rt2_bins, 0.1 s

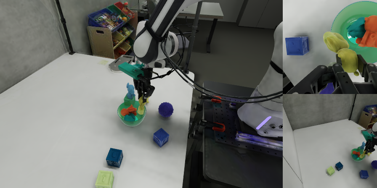R 502 32 163, -1 22 -97, 79 -59 -14, 32. Camera 347 554 663, 22 -73 -65, -96 -29 0

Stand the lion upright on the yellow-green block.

0 129 130 129 128 127 131 255
